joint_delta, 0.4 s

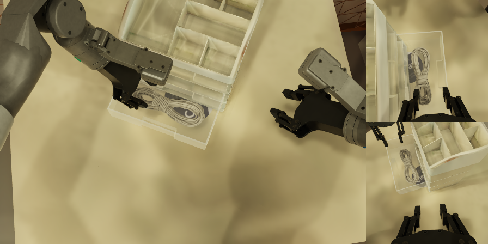R joints 80 91 -93 -135 83 36 -4, 369 -166 287, 52 48 -71, 68 -73 0, 33. L joints -89 23 108 -58 -39 -6 -76, 463 60 200, -28 -43 -86, -85 53 1, 41. Camera 182 45 1048, 24 -5 -97, -19 -98 0

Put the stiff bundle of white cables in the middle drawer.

R500500500500500500500501 L492498516499492497505501
